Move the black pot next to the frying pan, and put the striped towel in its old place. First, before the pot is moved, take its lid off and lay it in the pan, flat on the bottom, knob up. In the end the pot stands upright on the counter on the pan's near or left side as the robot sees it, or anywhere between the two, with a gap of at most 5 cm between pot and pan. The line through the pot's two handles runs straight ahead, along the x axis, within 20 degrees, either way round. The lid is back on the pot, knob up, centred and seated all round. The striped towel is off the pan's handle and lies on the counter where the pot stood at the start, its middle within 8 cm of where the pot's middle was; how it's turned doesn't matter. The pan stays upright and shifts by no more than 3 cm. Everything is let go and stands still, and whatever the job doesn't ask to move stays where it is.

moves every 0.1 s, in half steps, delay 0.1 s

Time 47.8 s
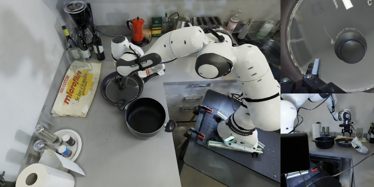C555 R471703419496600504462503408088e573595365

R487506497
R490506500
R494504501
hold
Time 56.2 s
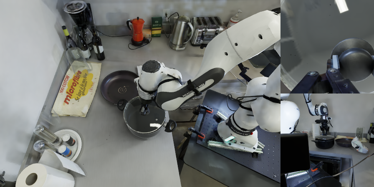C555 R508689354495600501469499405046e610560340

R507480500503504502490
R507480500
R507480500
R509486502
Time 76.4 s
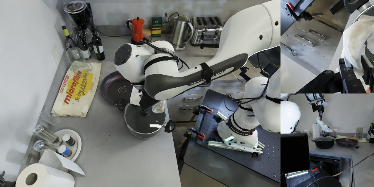C555 R525649348540590517417544466018e613559336

R474498409493512500490
R472500405491512498490
R470500394491514498490
R471500410491512498490
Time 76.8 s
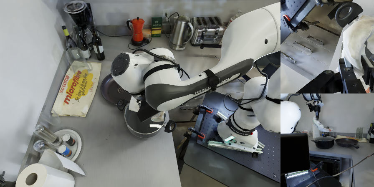C555 R524649336540590516415543469018e612559335

R471500407491512498490
R472498402491512498490
R469498393491514498490
R472498408491512498490
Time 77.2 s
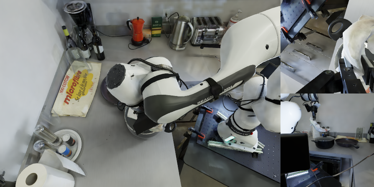C555 R522649324541590514414543473018e609560333

R472498405491512498490
R473498401490512497490
R470498391490512497490
R473498406491512495490
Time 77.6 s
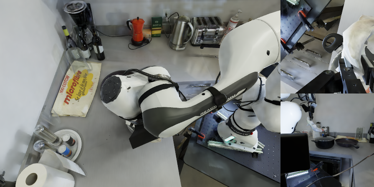C555 R520649312540591512412542477018e606562331

R473500404491512495490
R472500398491512495490
R471498390491514495490
R473498404492512497490
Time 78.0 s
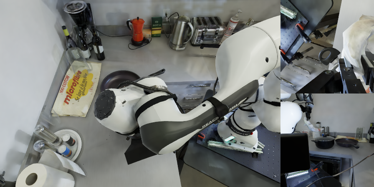C555 R518649300541591511411542480018e602564328

R474504402492512497490
R474508399491512495490
R473512391491512495490
R476512406491510495490
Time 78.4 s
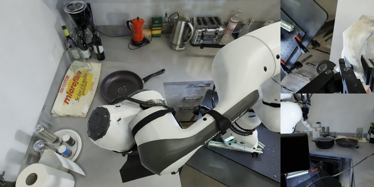C555 R517650288541591509410542484018e598566325

R477532415491510495490
R478552423491510495490
R477568422491510495490
R476560433490510497490
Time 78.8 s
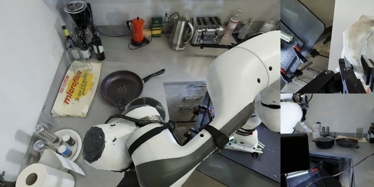C555 R516654279542590508411543487018e593570322

R476572446488508499490
R477580457488506499490
R478592466490506500490
R485580471490506500490
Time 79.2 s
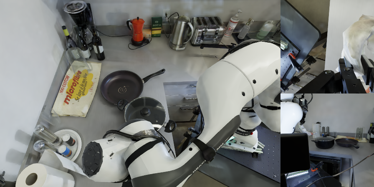C555 R514664274543590507411544488018e589573321

R489586474492506501490
R490590477492506501490
R490592480492504501490
R492582481492504501490
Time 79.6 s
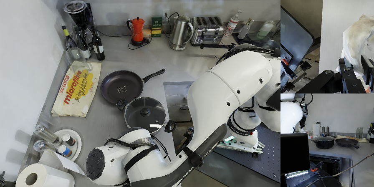C555 R514676273544590506411544488018e585576320

R489576484493504502490
R488566486493504502490
R489558489493504502490
R489550489495504504490
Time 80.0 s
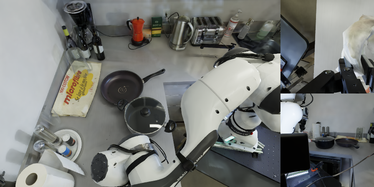C555 R514687272544590505411544488018e583579319

R487542490495502504490
R487536490495502504490
R486528492495502504490
R486526492495502504490
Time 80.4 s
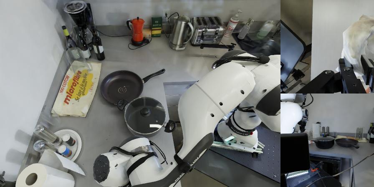C555 R515691272544590505411545489018e581580319

R486528492495502504490
R486530492
R486532492
R486528492
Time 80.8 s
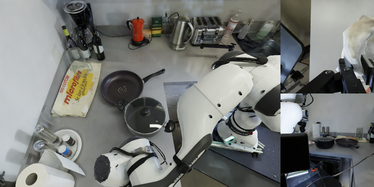C555 R515693272544590505411544489018e581581319

R486522492
R485518493
R485514493
R488510493
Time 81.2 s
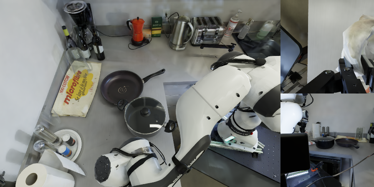C555 R514695272543590504411544489018e580581318

R493506492
R496502492
R499500494
R498498496
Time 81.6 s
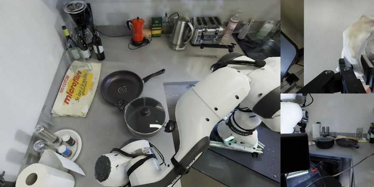C555 R513697271543590503410543489018e580582318

hold
hold
hold
R498498499500500500535
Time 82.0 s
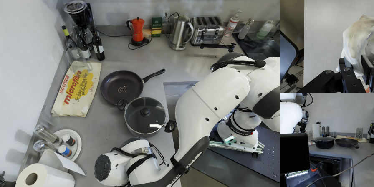C555 R513697271543590502410543488018e580582318

R500500500500500500535
R500500500501500498534
R501500498501500498524
R503500500501500498514
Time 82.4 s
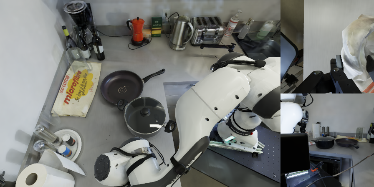C555 R513696271543590502410542488043e580582318

R503500500501500498505
hold
hold
hold
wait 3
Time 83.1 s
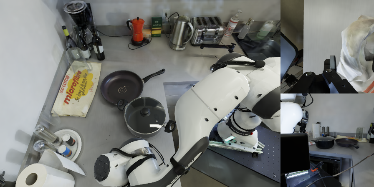C555 R513697270543590502410543488053e580582318

hold
R492482501
R483464499
R466432499
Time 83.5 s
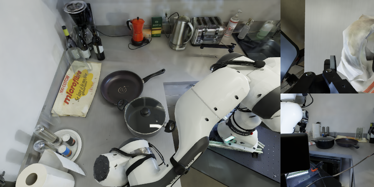C555 R513696270543590503411543488053e580582318

R454408497
R446394499500500503523
R443392499500502503523
R452412501502502501531
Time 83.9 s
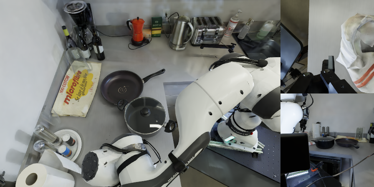C555 R507682270543590502411543488062e580582318

R459434501502502501522
R472468501503502500512
R482494501
R489506501
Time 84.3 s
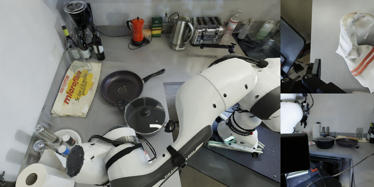C555 R502671270543590502410543487088e579583317

R492510501
R492506504
R494504505
R495502506
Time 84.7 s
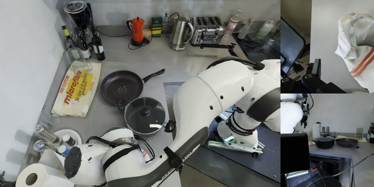C555 R502672269544590502411543488088e578585317

R496500505
R498500503
hold
hold
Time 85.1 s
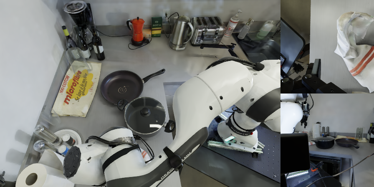C555 R501672269543590502411543489088e578585317

hold
hold
hold
hold
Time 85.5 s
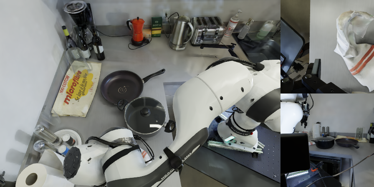C555 R501672270543590503410543489088e578585317

hold
hold
hold
hold
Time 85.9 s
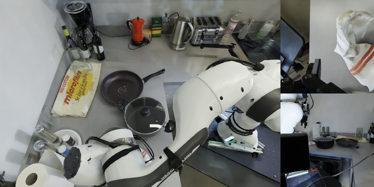C555 R501672270543590503410543489088e578585317

hold
hold
hold
hold
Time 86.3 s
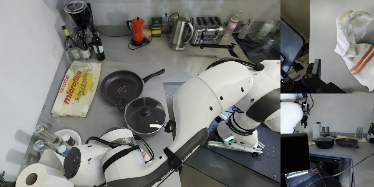C555 R501672270543590503410543489088e578585317

hold
hold
hold
hold
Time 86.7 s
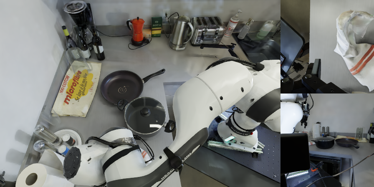C555 R501672270543590503410543489088e578585317

done
